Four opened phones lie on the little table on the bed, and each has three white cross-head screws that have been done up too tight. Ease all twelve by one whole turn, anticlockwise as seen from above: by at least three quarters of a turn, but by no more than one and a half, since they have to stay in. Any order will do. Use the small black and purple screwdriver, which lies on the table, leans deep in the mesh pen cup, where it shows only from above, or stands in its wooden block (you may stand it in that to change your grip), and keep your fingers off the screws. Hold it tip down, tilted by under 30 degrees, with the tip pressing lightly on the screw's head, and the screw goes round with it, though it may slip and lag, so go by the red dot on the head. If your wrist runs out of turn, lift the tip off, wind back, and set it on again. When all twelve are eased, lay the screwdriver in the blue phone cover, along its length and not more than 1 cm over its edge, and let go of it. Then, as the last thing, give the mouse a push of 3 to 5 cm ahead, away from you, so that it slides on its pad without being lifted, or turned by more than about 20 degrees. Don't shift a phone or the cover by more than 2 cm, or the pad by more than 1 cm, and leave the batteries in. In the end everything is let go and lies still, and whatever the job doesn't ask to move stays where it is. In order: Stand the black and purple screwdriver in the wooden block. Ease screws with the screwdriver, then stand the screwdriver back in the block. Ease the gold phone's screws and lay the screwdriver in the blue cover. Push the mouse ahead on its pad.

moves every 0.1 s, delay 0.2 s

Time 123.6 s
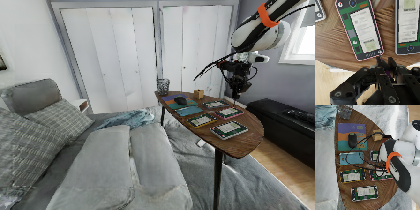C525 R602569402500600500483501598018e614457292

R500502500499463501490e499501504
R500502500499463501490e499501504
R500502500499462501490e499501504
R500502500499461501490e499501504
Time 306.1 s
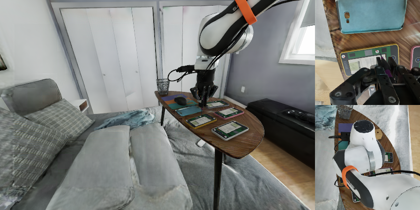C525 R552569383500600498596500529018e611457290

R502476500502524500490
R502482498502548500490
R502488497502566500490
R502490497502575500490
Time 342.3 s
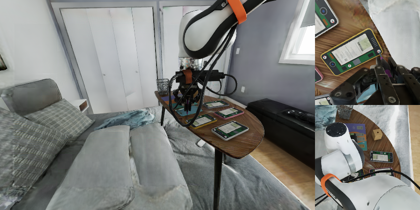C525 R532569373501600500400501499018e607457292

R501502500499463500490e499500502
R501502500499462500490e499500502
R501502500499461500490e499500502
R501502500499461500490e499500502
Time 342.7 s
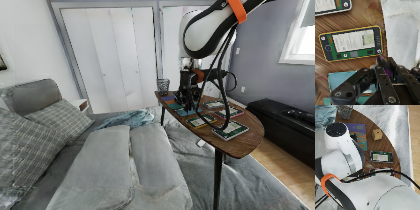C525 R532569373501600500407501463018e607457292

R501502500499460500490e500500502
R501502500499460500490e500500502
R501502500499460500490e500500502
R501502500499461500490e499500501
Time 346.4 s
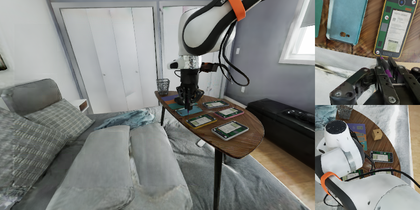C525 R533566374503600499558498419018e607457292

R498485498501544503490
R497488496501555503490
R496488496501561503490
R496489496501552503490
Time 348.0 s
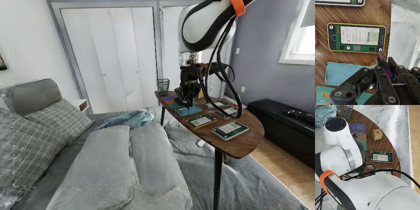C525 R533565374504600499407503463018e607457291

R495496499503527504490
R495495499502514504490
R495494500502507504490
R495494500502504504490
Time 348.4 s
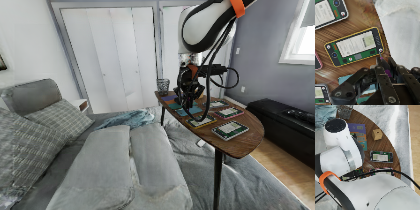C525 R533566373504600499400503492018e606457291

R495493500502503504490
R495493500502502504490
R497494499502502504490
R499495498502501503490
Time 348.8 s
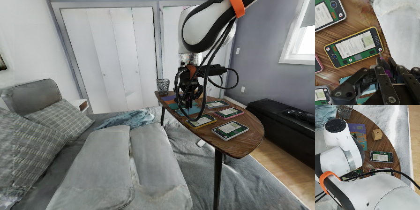C525 R532566374502600499400502495018e607457291

R501496498
R502497498
R501499499
hold
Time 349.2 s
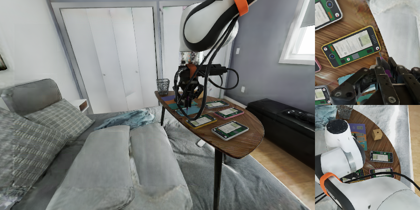C525 R532564374500600501400500496018e607457290

hold
hold
hold
hold
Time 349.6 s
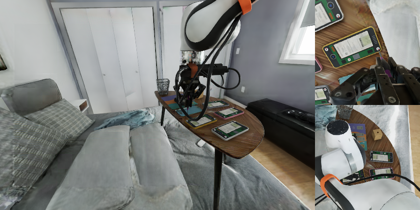C525 R532564373499600501400499496018e608457289

hold
hold
hold
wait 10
R500500500499501499490e499500501
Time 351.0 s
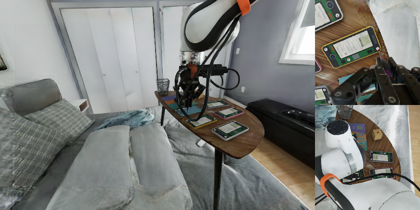C525 R532564374499600501400499496018e608457289

R500501499499506499490e500500502
R500502499499512499490e500500502
R501503499499520500490e500500503
R501504499499525500490e501500503
R500505499499530500490e501500504
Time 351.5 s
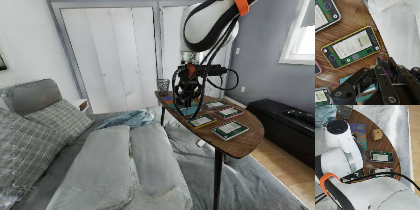C525 R531565374499600501400499505018e607457290

R499506499500532500490e501500504
R499507499500533500490e501501504
R499507499500532499490e501501504
R500507500501529499490e501500504
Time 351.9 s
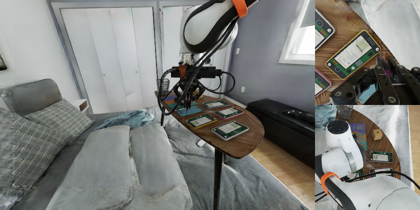C525 R531566374499600499406499535018e607457291

R501506501501524499490e501500503
R502504501502517499490e501500502
R502503501502510499490e501500500
R503502501502505499490
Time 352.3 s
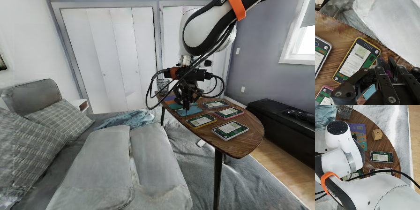C525 R531568374499600499418500557018e607457292

R503502500502503499490
R503502500
R503502500
R503502499
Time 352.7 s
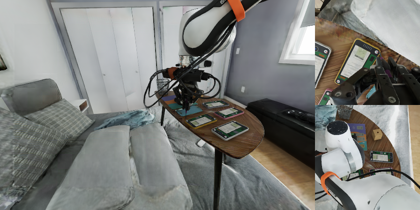C525 R530568374499600499421500561018e607457292

R502501498
R502500498
R502499499
R501498499
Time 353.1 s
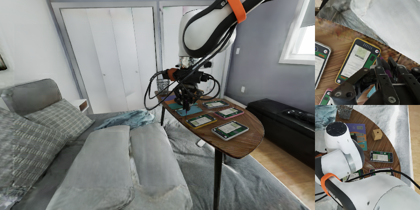C525 R531569374500600500421500561018e607457292

R501498499
R501498499
R501498499
R501498499
R501498499
hold
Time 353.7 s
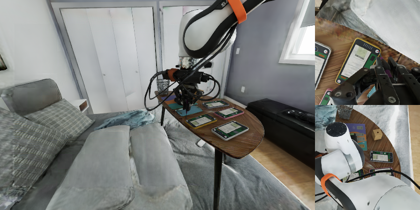C525 R531569374500600501421499561018e607457292

hold
hold
hold
R500502500e498500502
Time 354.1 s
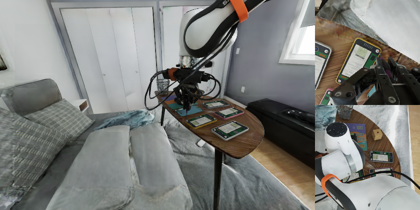C525 R531568374500600501421499561018e607457292

R501505499499500499490e497501504
R501506499e497501504
R500505500e497501504
R499504501
R499503501
R498503502
R498503502
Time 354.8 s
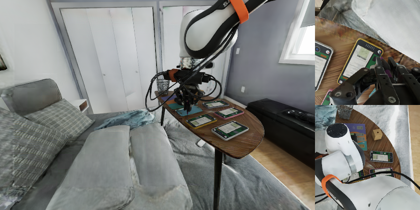C525 R532569373500600500421500561018e607457292

R498503502
R498503502
R498502502
R498502502
R498502502
R498502502
R499502502499499500490e497501504
R499502501499498499490e497501503
R500502501499495499490e498501503
R500502500499492499490e498501502
R501502499499488500490e499500502
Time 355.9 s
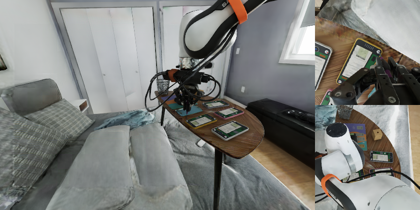C525 R531569374500600501421500561018e607457292

R502502499499484500490e499500501
R502502499498481500490e499500501
R502502499498479500490e499500501
R502502499498477500490e499500501
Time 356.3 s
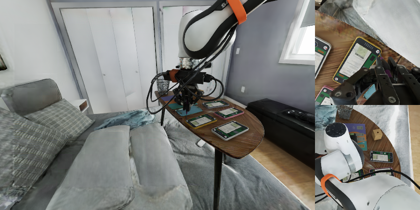C525 R531569374500600501414500551018e607457293

R502502498498475500490e499500501
R503502498498472500490e499500500
R503502498498470500490e500500500
R503502498498468500490e500500500
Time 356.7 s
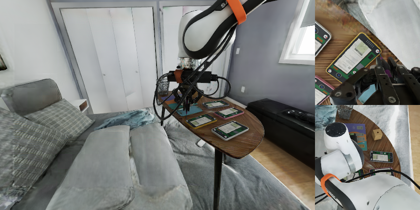C525 R531569374501600501405500530018e607457293

R503502498498467500490e500500500
R503502498498466500490e500500500
R504502498498464500490e500500500
R504502498498463500490e500500500
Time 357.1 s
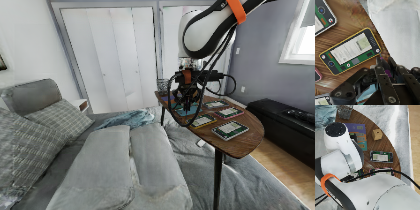C525 R531569374501600501400501499018e607458293

R504502498498462500490e500500500
R504502498498461500490e500500500
R504502498498461500490e500500500
R504502498498460500490e500500500
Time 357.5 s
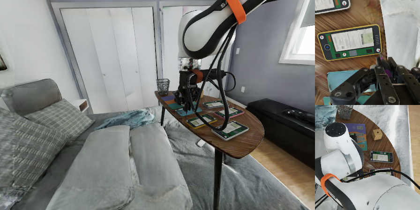C525 R531569374501600501407501463018e607458293

R504502498498460500490e500500500
R504502498498459500490e500500500
R504502498498460500490e500500500
R504502498498460500490e500500500
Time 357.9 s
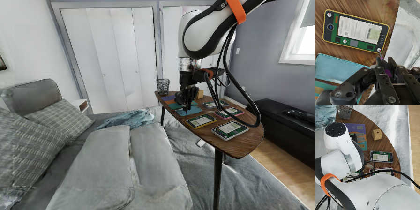C525 R531569374501600501428502430018e607458293

R504502498498460500490e500500499
R504502498498461500490e501500499
R504502498498461500490e501500499
R504502498498462500490e501500499
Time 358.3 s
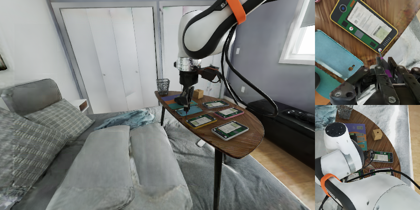C525 R531569374501600501460502408018e607458293

R504502498498463500490e501500499
R504502498498464500490e501500499
R504502498498466500490e501500499
R504502498498467500490e501500499
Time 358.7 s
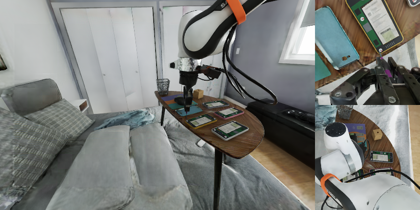C525 R531569374501600502496502400018e607458293

R504501498498469501490e501500499
R504500498498471501490e502499498
R504500497498473501490e502499498
R504500497498475501490e502499498
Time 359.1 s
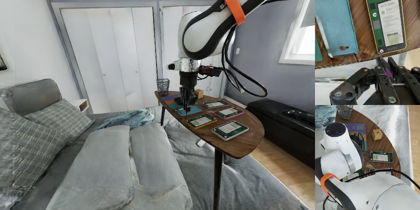C525 R531570374501600501526501404018e606458293

R504500497498477501490e502499498
R504500497498480501490e502499498
R504500497498483501490e502499498
R504500497498486501490e502499498
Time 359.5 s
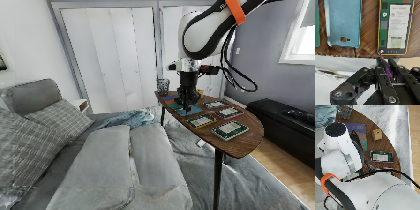C525 R531570375501600502547501412018e606458293

R504500497498489501490e502499498
R504500497498492501490e502499498
R504500497498494501490e502499498
R504500497498496501490
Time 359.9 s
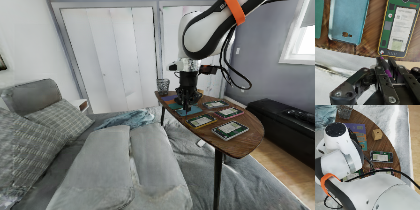C525 R531570375501600502557501418018e606458293

R504500497498497501490
R504500497498498501490
R504500497
R504500497
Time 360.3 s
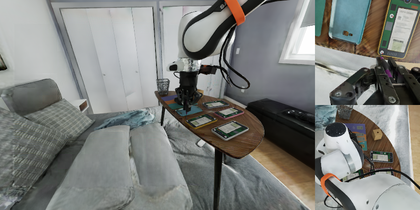C525 R531570375501600502559501419018e607458293

R504500497
R504500497
R504500497
R504488497
R504476497
R504471497
R503467496
R502472494499518502490
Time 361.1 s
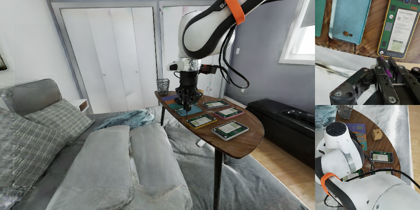C525 R532568375501600501559500419018e607458293

R502479493499537502490
R502486492499554502490
R502490491499561502490
R501493490499564502490
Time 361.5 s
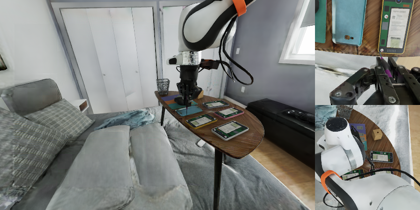C525 R532564376501600501535501406018e608457292

R501495490499565502490
R501498491500566502490
R501500491500567502490
R501499493500547502490
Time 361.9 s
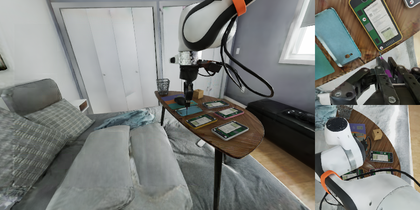C525 R532565375501600500471501404018e607457292

R500497494501528502490
R500495496501513502490
R499494496501507502490
R499494496501504502490
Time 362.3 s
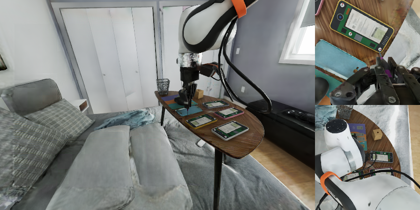C525 R532566374502600500437501422018e607457291

R499494496501503502490
R500494496
R501495496
R502496497
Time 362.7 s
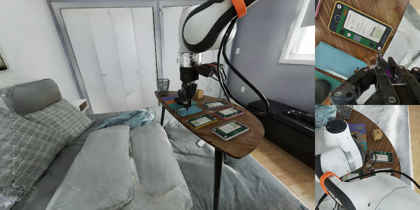C525 R532565374501600500435501424018e607457291

R502497497
R501499498
hold
hold
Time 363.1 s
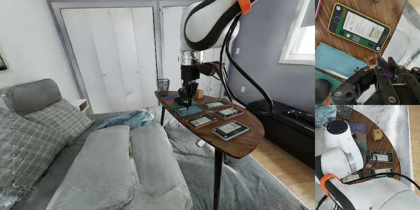C525 R532564373500600501434501425018e608457289

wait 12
R499501502500501500490e499500502
R499501502500505500490e499500502
R499502501500512500490e499500502
R499503501500519500490e500500503
